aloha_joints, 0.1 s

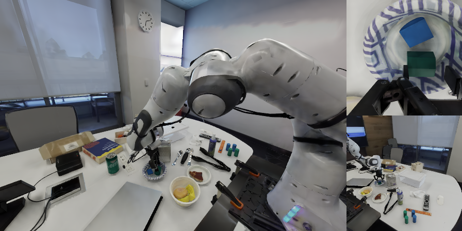R joints 45 65 -32 -92 33 131 135, 576 136 48, -20 -18 -96, 68 -73 0, 55. Camera 85 490 611, 68 -65 -34, -68 -73 4
[0.782, 1.132, -0.563, -1.602, 0.570, 2.280, 2.363, 0.62]

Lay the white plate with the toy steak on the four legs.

[0.797, 0.944, -0.592, -1.833, 0.649, 2.309, 2.335, 0.61]
